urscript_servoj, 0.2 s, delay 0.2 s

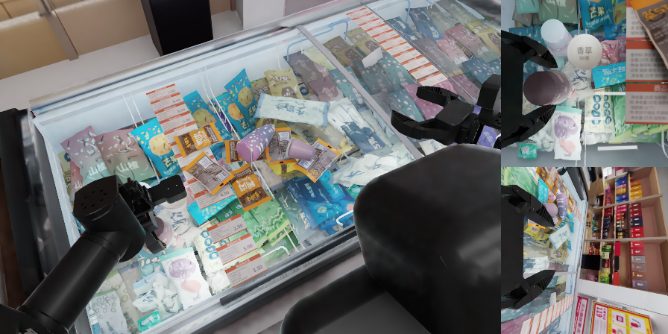R joints 23 -8 -46 -161 -25 63 38, 373 -329 171, 93 26 -26, 27 -96 0, 94. L joints -66 60 -84 -105 2 41 -64, 439 278 -95, 0 -11 -99, -100 2 0, 84. Camera 55 204 757, 46 -23 -86, -45 -89 0
servoj([0.3940, -0.1431, -0.8079, -2.8062, -0.4444, 1.0950, 0.6603]) # right
rq_move(0) # right
servoj([-1.1455, 1.0444, -1.4677, -1.8252, 0.0348, 0.7222, -1.1188]) # left
rq_move(29) # left

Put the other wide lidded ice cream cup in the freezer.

servoj([-1.1303, 1.0236, -1.4732, -1.7874, 0.0338, 0.7127, -1.1066]) # left
rq_move(47) # left
